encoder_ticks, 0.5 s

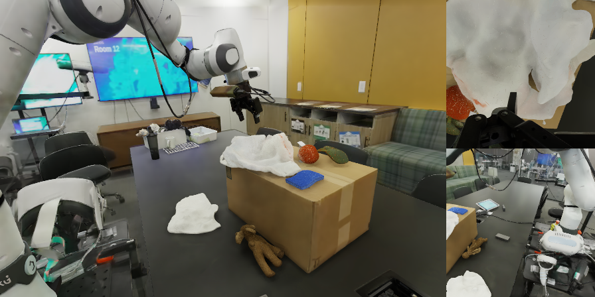R joints 23 33 5 -81 -10 131 17, 709 345 434, 28 7 -96, -25 97 0, 84. Camera 279 -438 607, 35 89 -30, 92 -38 -7
2309,2424,2108,1129,1940,3534,2244,84

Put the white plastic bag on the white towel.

2310,2513,2100,1156,1931,3604,2248,84
